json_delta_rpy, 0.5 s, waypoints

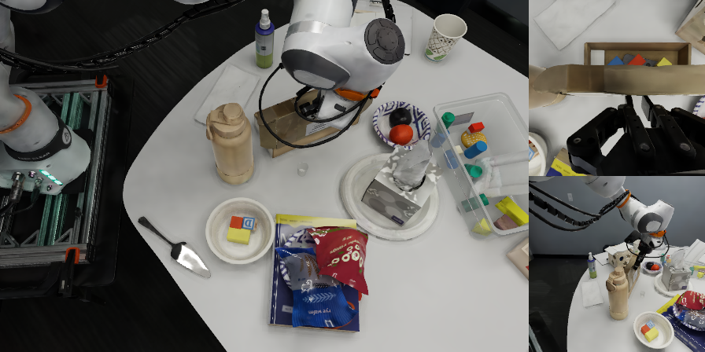R 622 36 158, -13 31 -94, 93 37 -1, 20. Camera 468 -476 909, 3 43 -90, 100 -6 0

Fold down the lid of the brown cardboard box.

{"arm": {"position": {"x": -20.1, "y": 67.0, "z": -31.4}, "rotation": {"roll": -7.8, "pitch": -3.4, "yaw": -0.1}}}
